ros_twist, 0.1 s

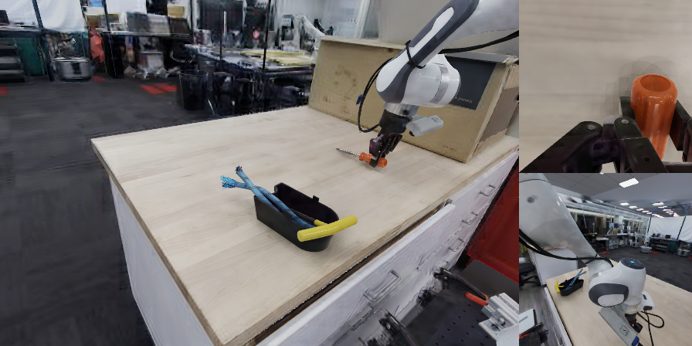R 516 -242 25, 10 -2 -99, 1 100 -2, 30. Camera 104 560 393, 68 -55 -48, -59 -80 8

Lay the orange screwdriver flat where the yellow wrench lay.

twist: {linear: {x: -0.001, y: 0.002, z: 0.004}, angular: {x: 0.00, y: 0.00, z: 0.00}}
gripper: {position: 0.000}
